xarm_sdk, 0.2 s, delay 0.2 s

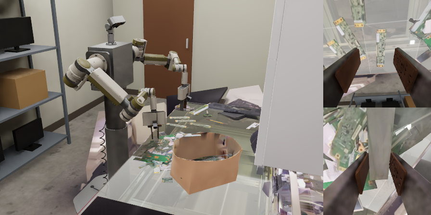R 291 -2 45, 10 -12 -99, -89 -46 -3, 30. L 383 331 145, -2 0 -100, -8 -100 0, 50. Camera 950 -1676 906, -32 88 -34, 94 34 0
right.set_servo_cartesian([290.9, -2.3, 45.0, -178.2, -9.0, -63.0])
right.set_gripper_position(305)
left.set_servo_cartesian([383.0, 330.7, 145.1, 180.0, 1.1, -4.7])
left.set_gripper_position(508)

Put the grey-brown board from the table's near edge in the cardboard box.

right.set_servo_cartesian([436.0, -88.3, 118.8, -181.2, -12.5, -64.9])
right.set_gripper_position(172)
left.set_servo_cartesian([382.9, 330.7, 145.1, 180.0, 1.0, -4.8])
left.set_gripper_position(509)
